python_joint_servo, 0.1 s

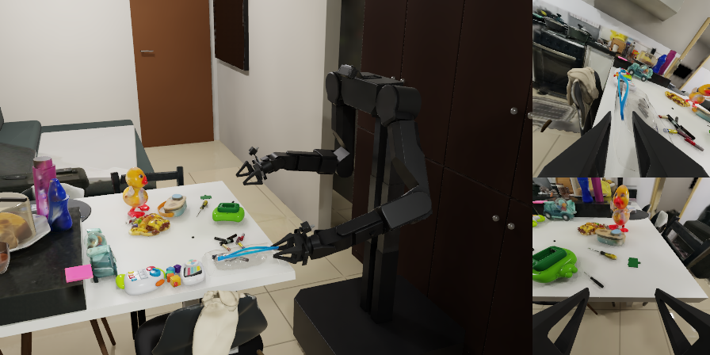R joints 5 6 -1 -104 -5 -1 31, 439 -238 82, 93 -1 -37, -1 -100 1, 99. L joints 9 -33 -16 70 57 -7 12, 525 374 64, 100 -6 -4, -4 -92 38, 30. Camera 1034 1684 820, -32 -88 -34, -94 34 0
right.servo_j([0.086, 0.102, -0.019, -1.821, -0.094, -0.009, 0.542])
right.gripper.move(0.099)
left.servo_j([0.165, -0.583, -0.278, 1.223, 1.002, -0.116, 0.214])
left.gripper.move(0.030)

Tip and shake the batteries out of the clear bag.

left.servo_j([0.164, -0.580, -0.275, 1.225, 1.004, -0.113, 0.219])
left.gripper.move(0.000)
